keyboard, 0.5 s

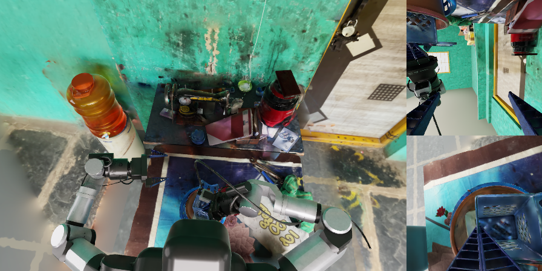R -14 1081 249, -66 75 4, 27 19 94, 2. L -174 986 411, 96 24 13, -13 0 99, 103. Camera 1274, -1 87 50, 100 1 0

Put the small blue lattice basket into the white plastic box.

R> f14 x2
